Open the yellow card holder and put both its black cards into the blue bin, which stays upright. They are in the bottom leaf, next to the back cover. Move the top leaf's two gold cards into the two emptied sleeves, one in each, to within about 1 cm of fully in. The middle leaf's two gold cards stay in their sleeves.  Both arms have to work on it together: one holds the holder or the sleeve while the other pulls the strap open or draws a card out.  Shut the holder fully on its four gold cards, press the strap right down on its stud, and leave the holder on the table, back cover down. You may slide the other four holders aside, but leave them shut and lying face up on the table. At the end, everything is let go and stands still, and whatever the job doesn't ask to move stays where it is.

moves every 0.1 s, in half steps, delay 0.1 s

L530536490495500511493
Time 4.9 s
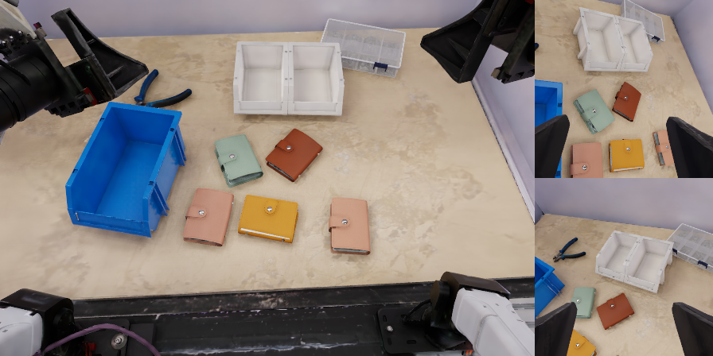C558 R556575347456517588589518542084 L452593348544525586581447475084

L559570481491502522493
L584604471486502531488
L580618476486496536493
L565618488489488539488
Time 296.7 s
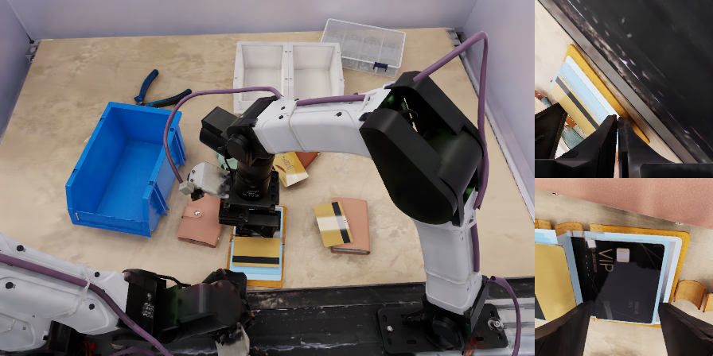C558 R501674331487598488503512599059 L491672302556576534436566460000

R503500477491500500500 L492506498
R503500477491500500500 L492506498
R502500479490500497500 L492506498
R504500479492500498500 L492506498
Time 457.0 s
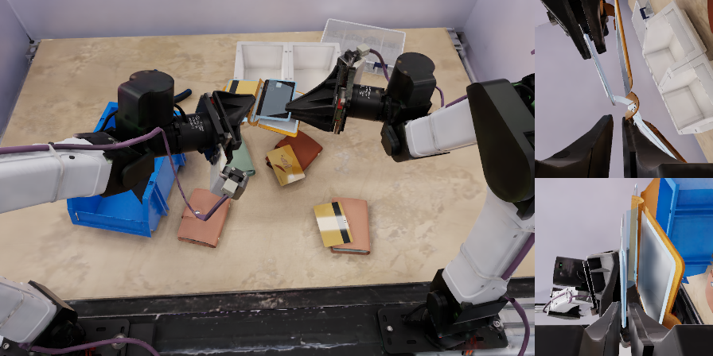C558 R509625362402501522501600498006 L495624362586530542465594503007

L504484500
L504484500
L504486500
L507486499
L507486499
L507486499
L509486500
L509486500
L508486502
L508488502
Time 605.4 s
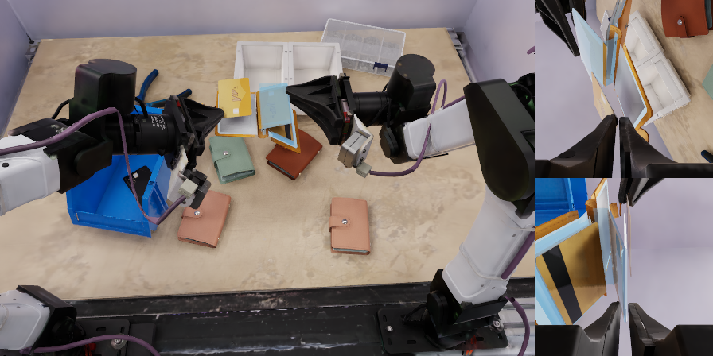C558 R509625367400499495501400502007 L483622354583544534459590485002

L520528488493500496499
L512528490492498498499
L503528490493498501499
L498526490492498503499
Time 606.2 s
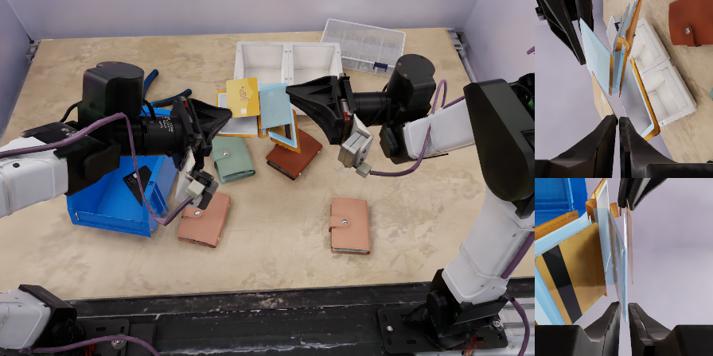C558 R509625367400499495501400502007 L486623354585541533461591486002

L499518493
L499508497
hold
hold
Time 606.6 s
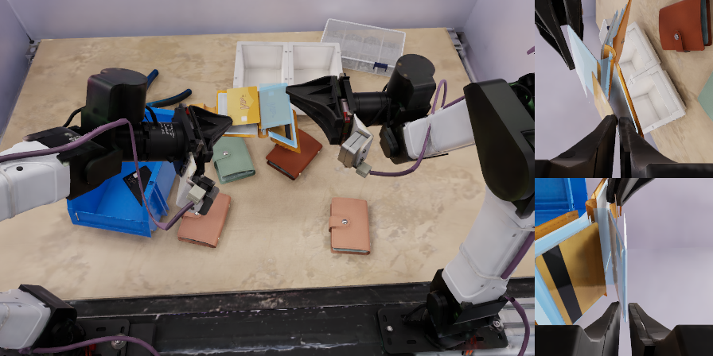C558 R509625367400499495501400502007 L486626353585543532461590483002

hold
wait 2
L504500497
L506500496
L513500497501500498499
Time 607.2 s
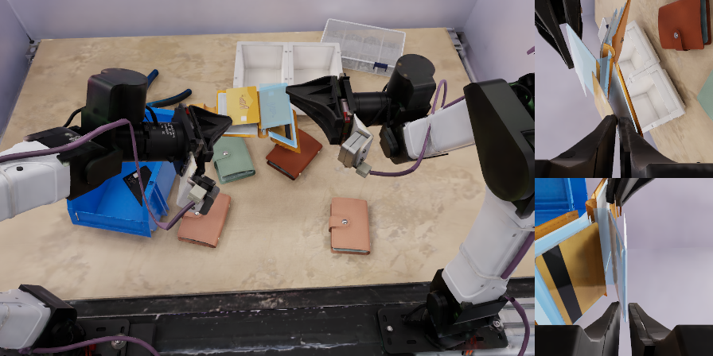C558 R509625367400499495501400502007 L486626353584543532460590482002

L516500499
L517498502
L518496505
L517496506
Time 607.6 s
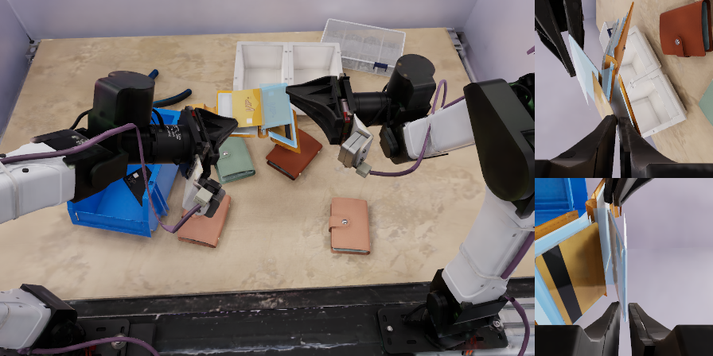C558 R509625367400499495501400502007 L488626352585543532461590483002

L519494507
L513494505
L509494505
R498496499 L504494505
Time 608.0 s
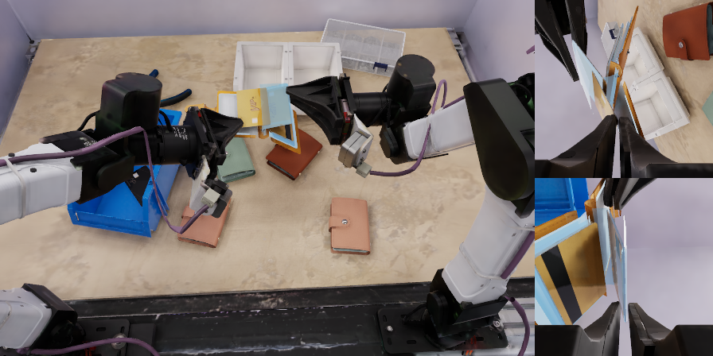C558 R509625368400499495500400502007 L490626352585542533461591483002

R498496499 L504494505
L504494505
L504494505
R498496499 L503494504
L501494503
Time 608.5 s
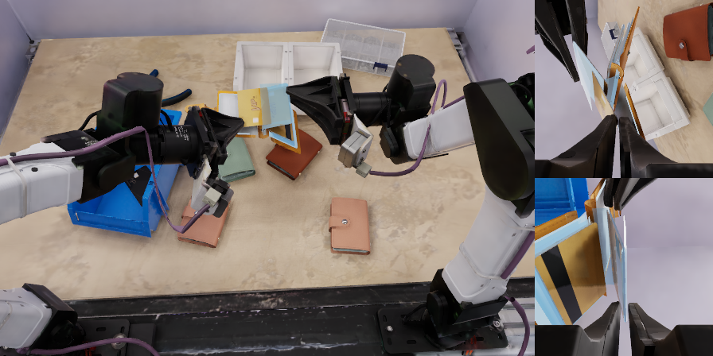C558 R509625368400499495500400502007 L491626353585542533461591483002

L499494502
L499494502
L499496502
L499496502
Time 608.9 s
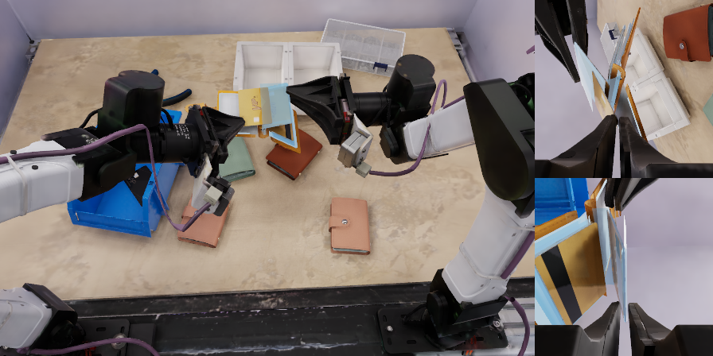C558 R509625368400499495500400502007 L491626353584543532461590483002

L499496502
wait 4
L504496500
L509494500
L513494500
L515494501
L516496499
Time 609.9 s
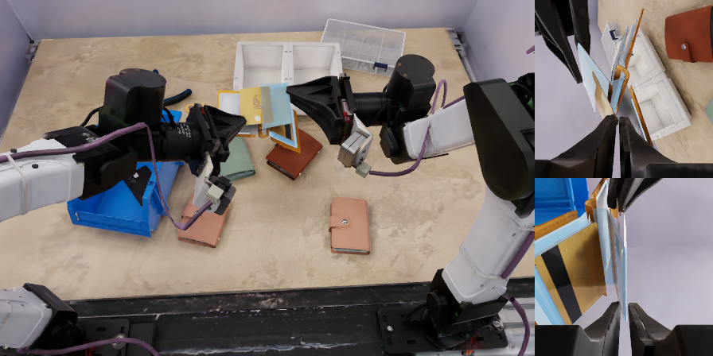C558 R509625368400499495500400502007 L492625353585543532461590482002

L515496501
L515496501
L515496501
L515496501
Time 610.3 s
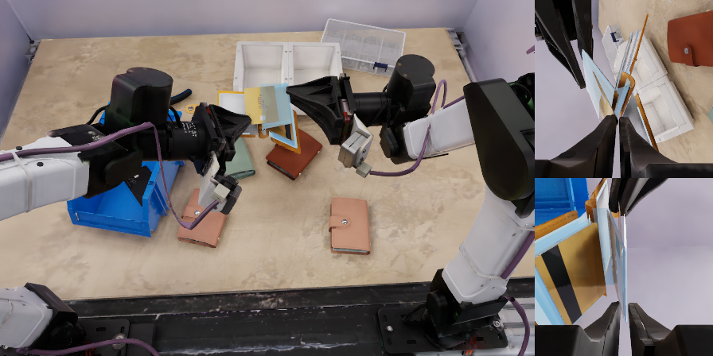C558 R509625368400499495500400502007 L494625353584543532461590482002

L517496502502500501499
L513496502
L508498502
hold
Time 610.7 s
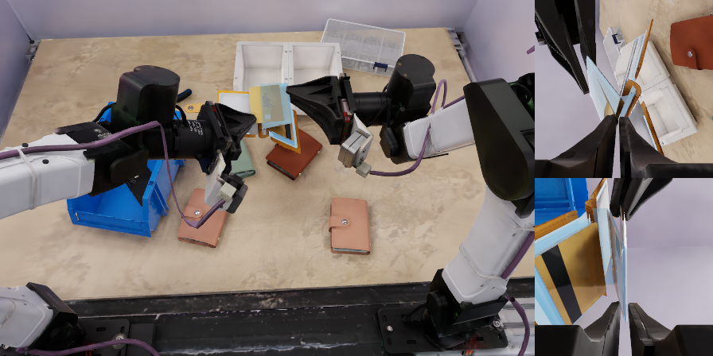C558 R509625368400499495500400502007 L496624353584543532461590482002

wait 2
L504502500
L506500501
L509500500
L509502500
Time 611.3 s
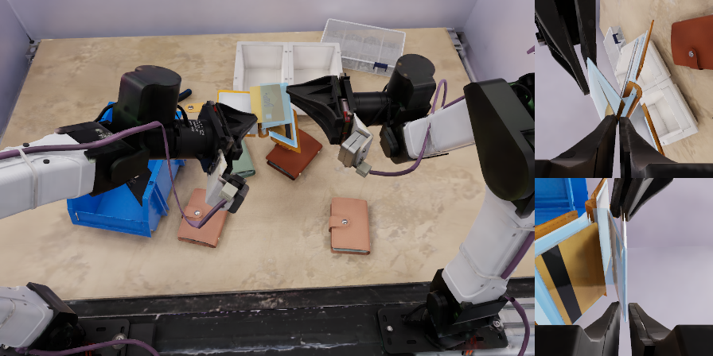C558 R509625368400499495500400502007 L496624353584543532460590483002

L509502500
L509502500
L506502501
L504502500
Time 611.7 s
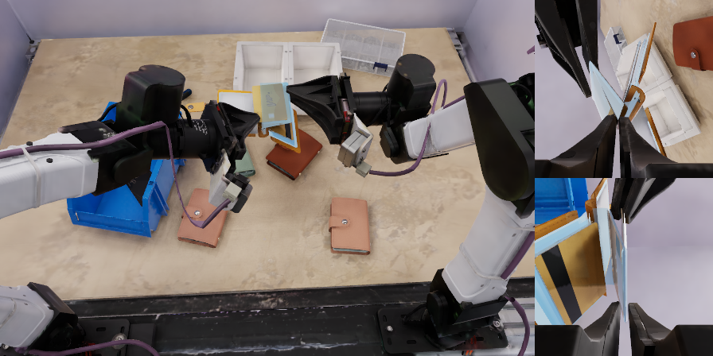C558 R509625368400499495500400502007 L497624353584543533460590483002

L503504499
L503502499
L503504499
hold
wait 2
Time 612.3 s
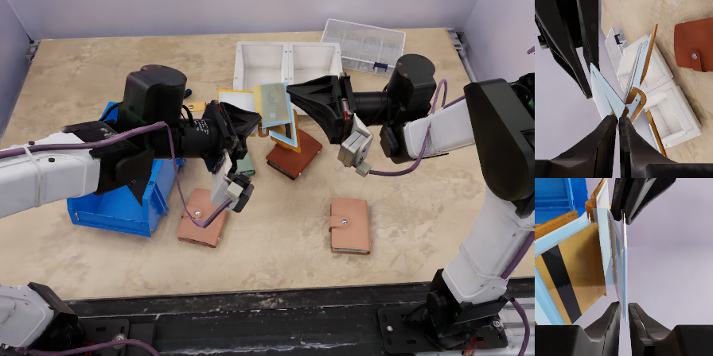C558 R509625368400499496500400502007 L498624353584543533460590483002

hold
hold
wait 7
R499500497500500500490
L498502499498500504499
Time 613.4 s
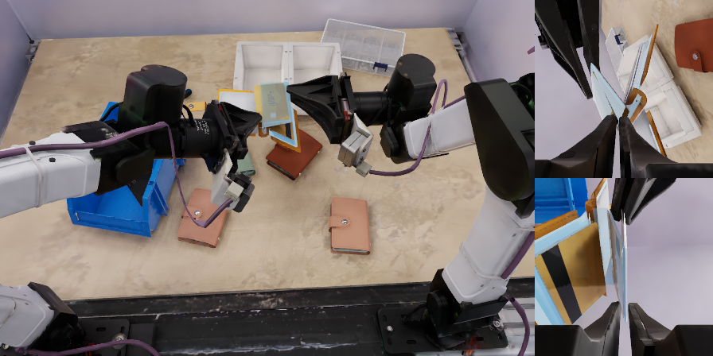C558 R509625368400499496501400502007 L498624353584543533461590483002

hold
L500502500
L500500500499500506499
L500500500499500506499
L500500500499500506499
L498504499
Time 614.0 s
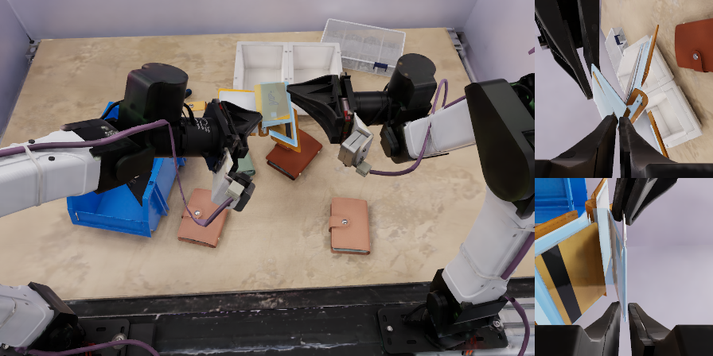C558 R509625368400499496501400502006 L498623353584543532460590483002

R500504500 L498506499
R500504500 L498506499
L498504499
R500504500 L498506499
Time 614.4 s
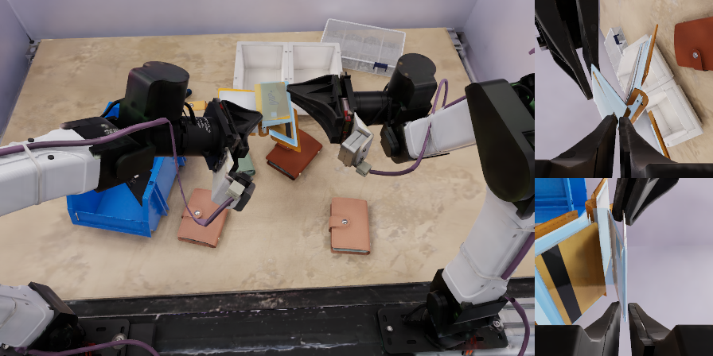C558 R509624368400499496501400501006 L498623353583544532459590483002

R500504500 L498504499
R500504500 L498504499
L498504499
L498504499
L498504499
L498504499
L498504499
L498504499
L498504499
L498504499
L498504499
L498504499
L498504499
hold
L498504499
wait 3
L498502499500500500514
L498500499500500500506
L499498502500500500505
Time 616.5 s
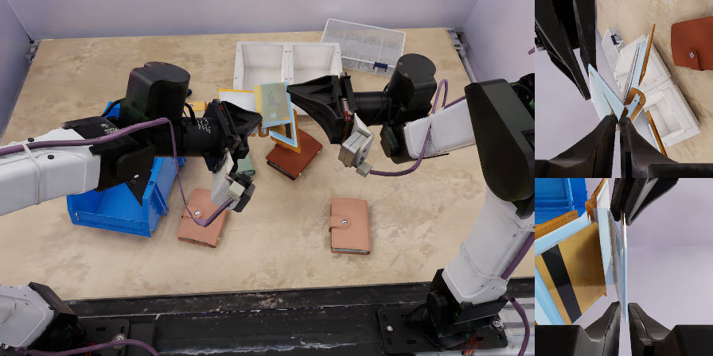C558 R509624368400499495501400501006 L498625353582547532457588482007

R501504503 L504480505505500494500
R501504503 L504476505505500494500
R501504503 L504476505505502494500
R501504503 L504476505505502494500
R499504502 L504476505505502494500
R499504502 L500476500505502494500
R499504502 L496476498505502494500
L491476495505502494500
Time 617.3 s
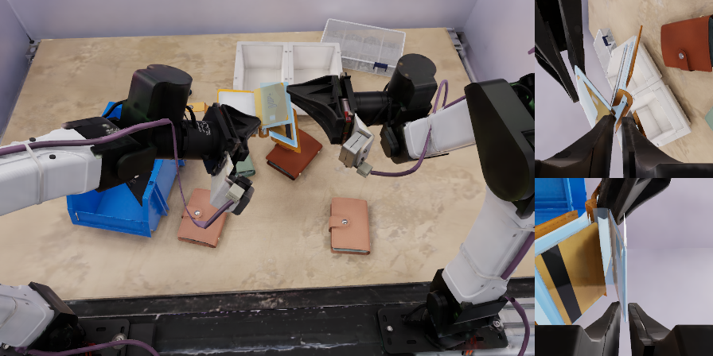C558 R509624367400499494501400500006 L497626353582548531456587480006

L488478494505502494500
L481482493505502496500
L480488492
L484492492
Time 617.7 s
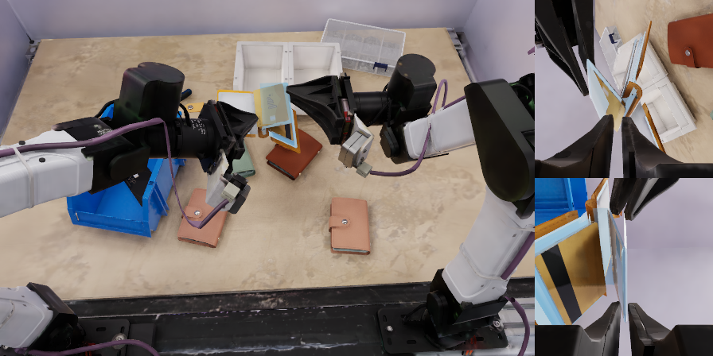C558 R509625368400499495501400501006 L496623352583546532458589482006

L480490490
L475490487
L477494488
L483500489
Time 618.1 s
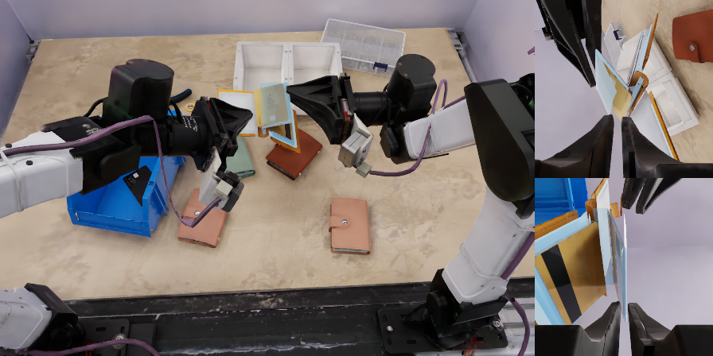C558 R509625368400499495501400502006 L494620352583544533459590483006

L492508489
L495512493
L495510493
L495510493
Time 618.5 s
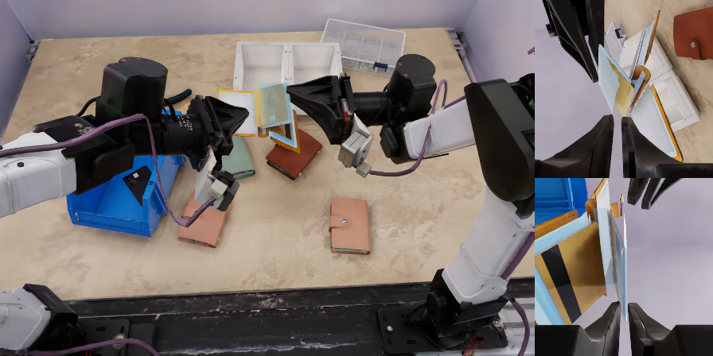C558 R509625368400499495501400502006 L493620351583544533459590483006

L494510495
L496506495
hold
L500496500
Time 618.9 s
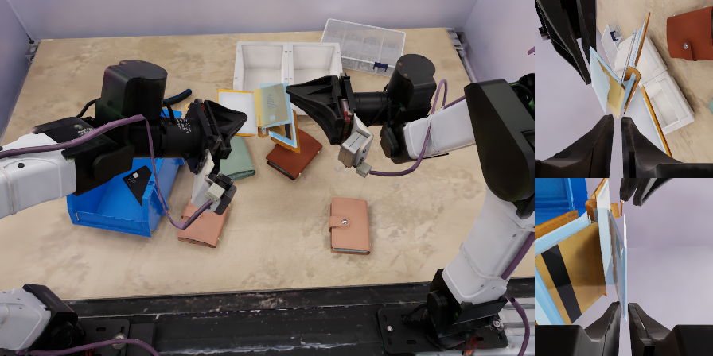C558 R509625368400499495501400502006 L492621351583546532458589483006

L500496500
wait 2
L502504505505494503500
L503508511513488505500
L504512518520484506500
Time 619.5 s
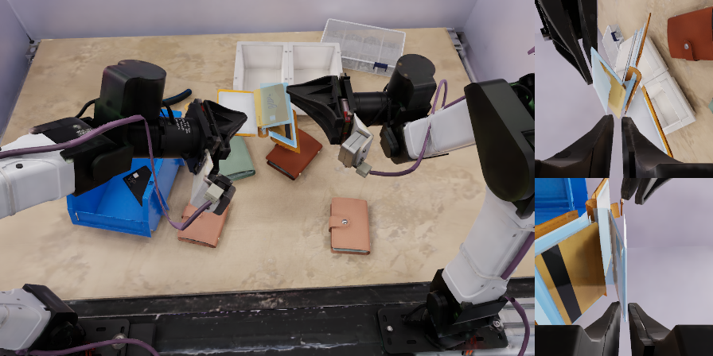C558 R509625368400499495501400502006 L492622351583546532457589483006

L508508524524482506500
L509500531529480506500
L509498536531478505500
L510504534529478506494
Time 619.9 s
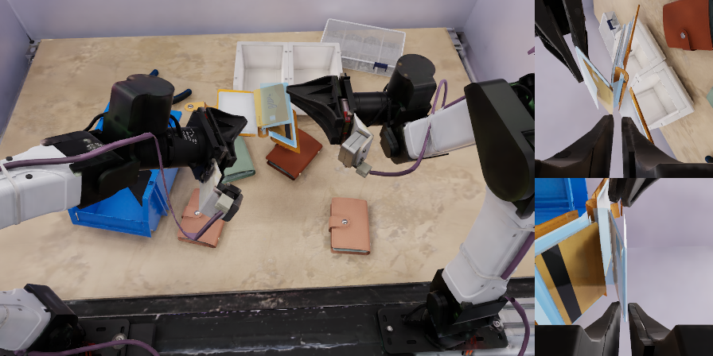C558 R509625368400499495501400502006 L492624351579546540455588487006

L510508534527478505494
L511500531521482502500
L514494525518486500500
L515488519513490497500
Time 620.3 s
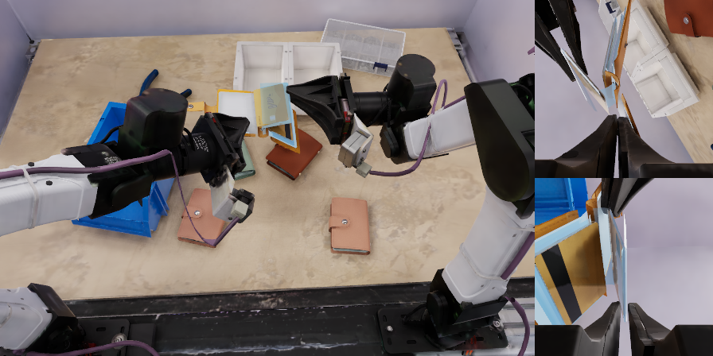C558 R509625368400499495501400502006 L493627354574545550453588492000

L517490515510494498500
L516490513507494499500
L518492514505496498500
L520486513506496496500
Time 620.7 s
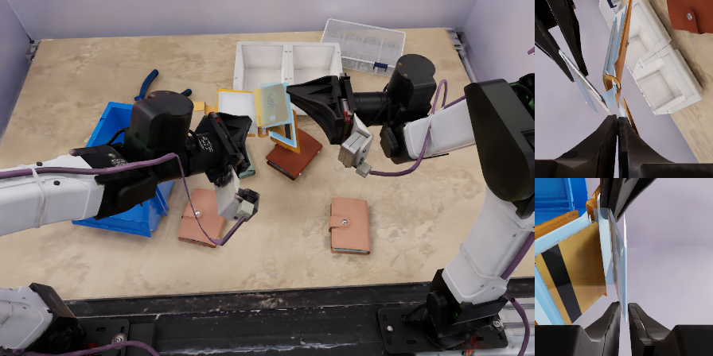C558 R509625368400499495501400502006 L494627354573545552452587492000

L520482513506496496500
L522478514507496495500
L524476515507496495500
L521474515508496493500
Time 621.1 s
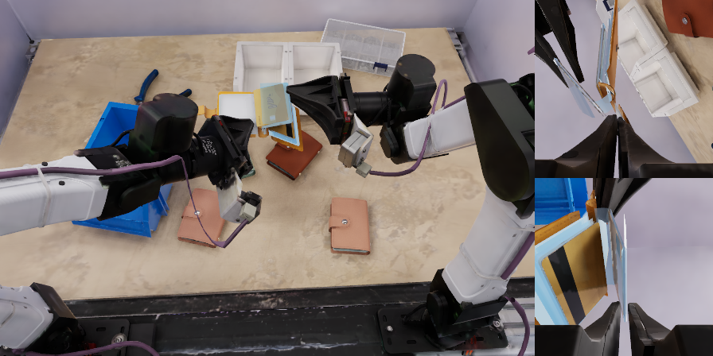C558 R509625368400499495501400502006 L495629354573546551451587492000

L520472517508496493500
L519470516508494493500
L517470515508494493500
L517470515508496493500
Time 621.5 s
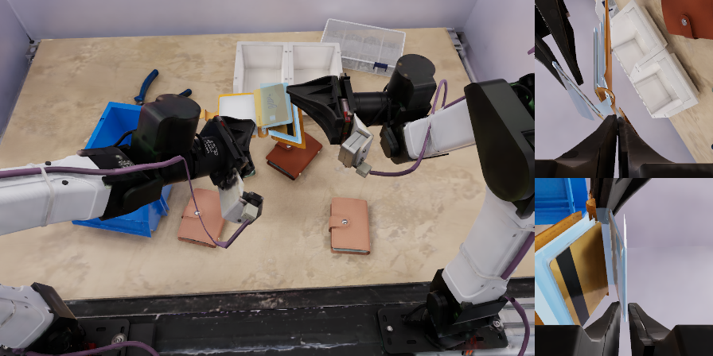C558 R509625368400499495501400502006 L495629354572546551451587492000

L517470515508496493500
L515472514508496493500
L509480509505496496500
L504490505
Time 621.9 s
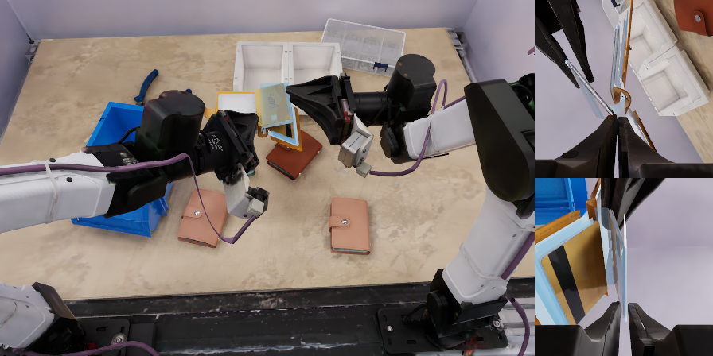C558 R509625368400499495501400502006 L497626356572543554452588494000

L502494501
hold
L498506499
L498506499
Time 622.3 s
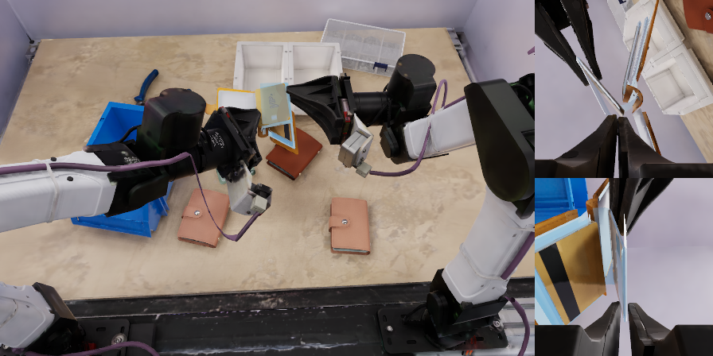C558 R509625368400499495501400502006 L498625356573542555453588495000

L498506499
L498506499
L498506499
L498506499
L498506499
L498504499
L498504499
L498504499
L498504499
L498504499
L499504497
L499504497
L493502492501498498500
L485500486503494495500
L488498476506488488514
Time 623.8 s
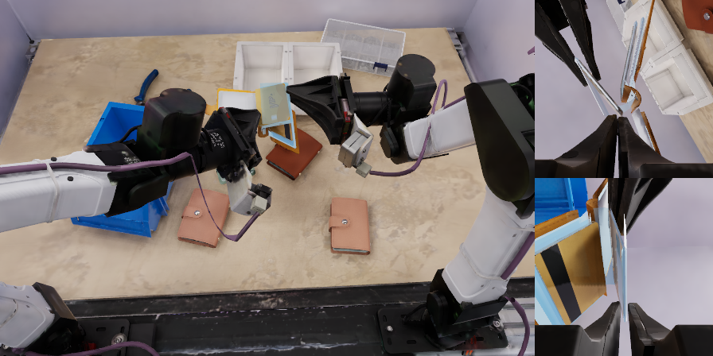C558 R509625368400499495501400502006 L497625356572542555453588494000

L492492467510482480508
L505476464516476472514
L506470467518468469505
L510468467517466466515
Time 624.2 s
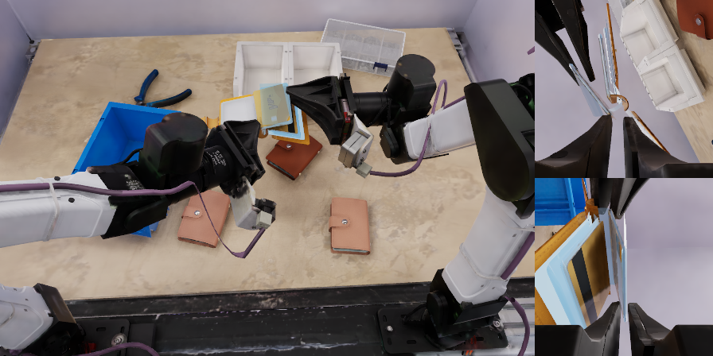C558 R509625367400499495500400502006 L497627351570537561457590493012

L511466470518464464510
L507474490517456462508
L507482504516450461500
L509482514513450462500
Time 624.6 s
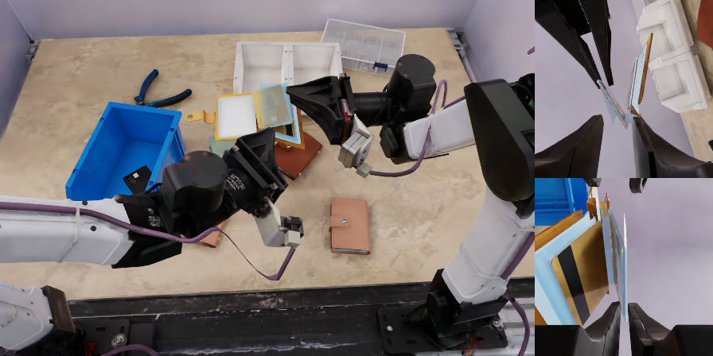C558 R509625367400499495500400502006 L503626344566525571469595496025

L506474519514452460500
L504454527514464464500
L501446530512474468500
L497452528508484475500
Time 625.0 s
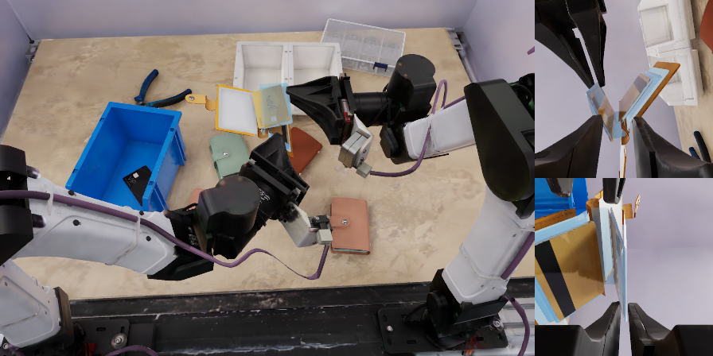C558 R509625367400499495500400502006 L506629346555517582478597495025

L498462526507490481500
L499474520505494487500
L497480523503494490500
L500480522503496490500
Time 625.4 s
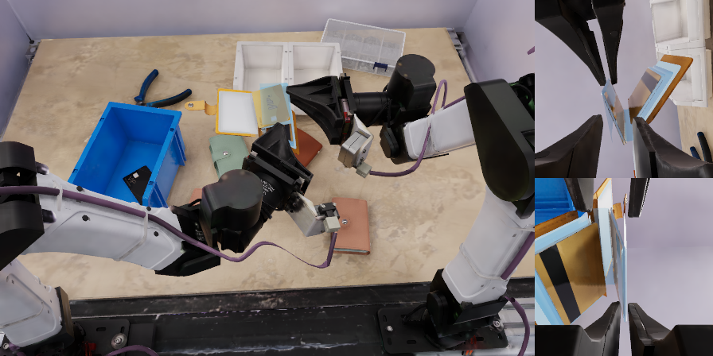C558 R509625368400499495501400502006 L507626348553512584483599496025

L503480524503496490500
L502486526502498492500
L502486519504498493500
L503486513504500493500
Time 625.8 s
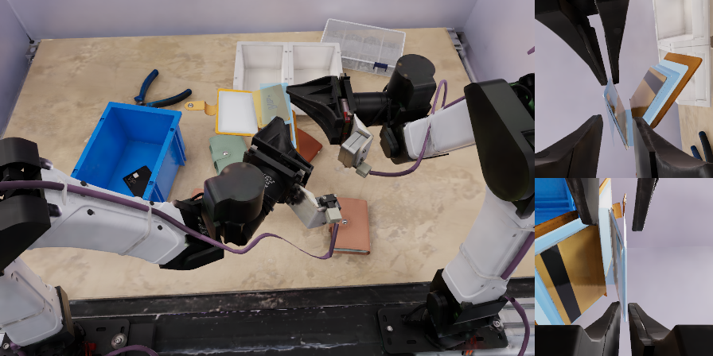C558 R509625368400499495501400502006 L507625351551512585484599496025

L503484508504500493500
L501482507504500493500
L501482507505500491500
L501482507505500491500
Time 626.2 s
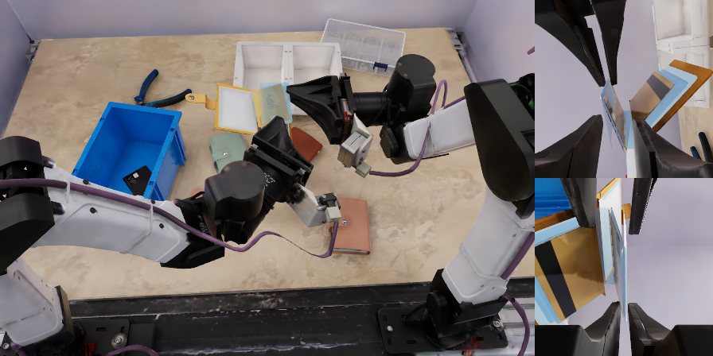C558 R509625368400499496501400502006 L507626351551512585484599496025

L502482505504500493500
L503486504
L502492501
L500496500
